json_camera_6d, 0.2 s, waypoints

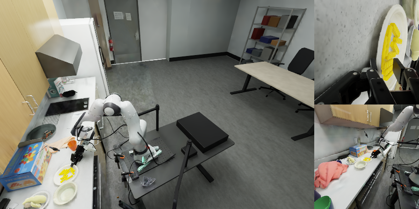R -700 508 1286, -28 89 -35, -18 -41 -90, 30. Camera 1377, 0 -82 -58
{"arm": {"position": [-0.700, 0.508, 1.286], "rotation": [0.943, 0.190, -0.273, -0.177, -0.409, -0.895], "gripper": 0.030}}

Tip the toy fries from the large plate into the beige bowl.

{"arm": {"position": [-0.697, 0.508, 1.288], "rotation": [0.943, 0.190, -0.272, -0.177, -0.408, -0.896], "gripper": 0.030}}
